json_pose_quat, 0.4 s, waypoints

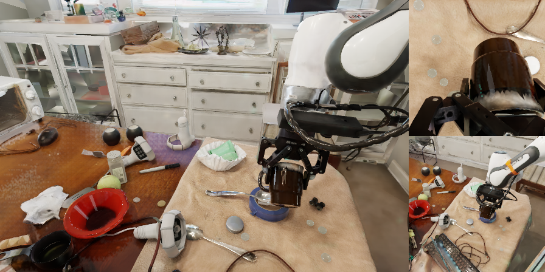R 436 93 142, -5 28 -96, 92 38 7, 74. Camera 383 528 511, 44 -73 -52, -85 -52 0
{"arm": {"position": [0.436, 0.093, 0.142], "rotation": [0.100, -0.547, -0.824, -0.106], "gripper": 0.074}}

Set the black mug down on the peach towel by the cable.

{"arm": {"position": [0.401, 0.120, 0.153], "rotation": [0.199, -0.578, -0.762, -0.214], "gripper": 0.033}}
